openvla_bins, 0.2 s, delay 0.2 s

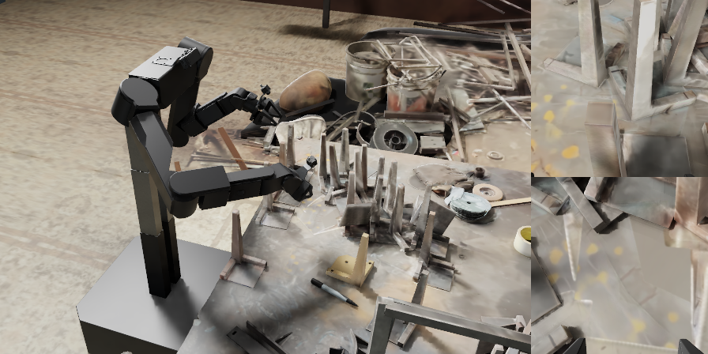R 132 46 1834, 51 30 81, 57 59 -57, 41. L 43 -220 2138, 86 51 -1, -32 53 -78, 63. Camera 1234, 0 -83 -56

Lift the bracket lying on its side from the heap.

154 133 118 130 142 142 105 128 128 128 128 128 128 164
